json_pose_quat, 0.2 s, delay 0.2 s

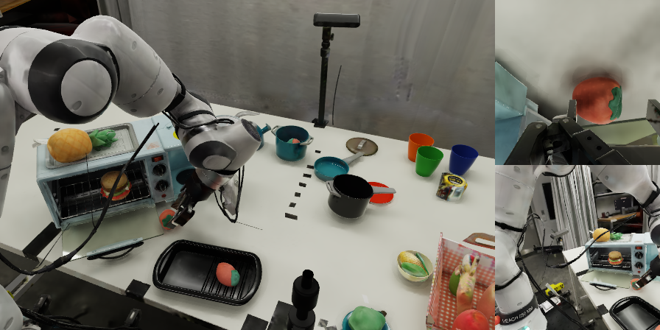R 485 -108 43, -15 60 -79, -98 -20 3, 71. Camera -211 -453 783, 78 16 -60, 20 -98 0
{"arm": {"position": [0.485, -0.108, 0.043], "rotation": [0.196, -0.729, 0.602, 0.262], "gripper": 0.071}}

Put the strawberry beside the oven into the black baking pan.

{"arm": {"position": [0.492, -0.096, 0.024], "rotation": [0.217, -0.722, 0.603, 0.260]}}
